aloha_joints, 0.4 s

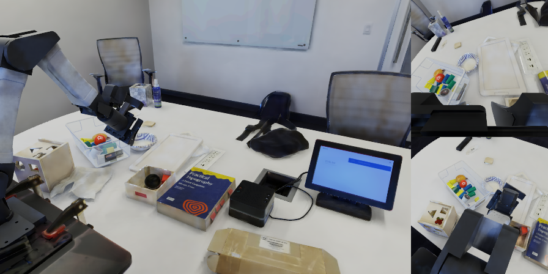R joints 5 118 60 16 -10 13, 466 84 160, 71 24 -66, 7 -96 -28, 62. Camera -145 -630 615, 77 45 -44, 50 -86 0
[0.095, 2.053, 1.043, 0.273, -0.179, 0.231, 0.83]

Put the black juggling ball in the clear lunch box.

[-0.070, 1.956, 0.990, 0.137, -0.190, 0.317, 0.83]
